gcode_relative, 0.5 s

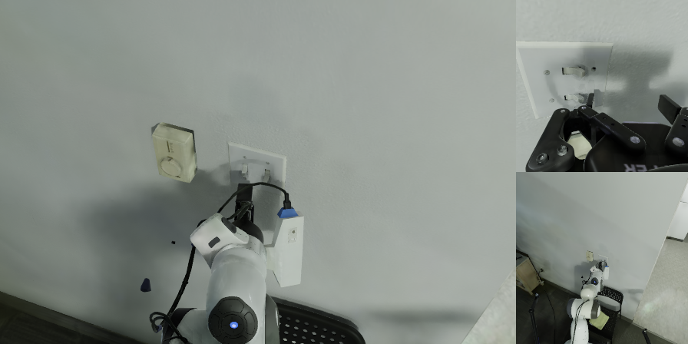R 767 175 419, 89 20 -41, -40 -9 -91, 89. Camera 150 -11 1226, 65 17 -74, 27 -96 1

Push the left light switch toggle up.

G91 G1 X14.4 Y8.7 Z-7.3 A0.1 B-0.2 C0.2 S89.0
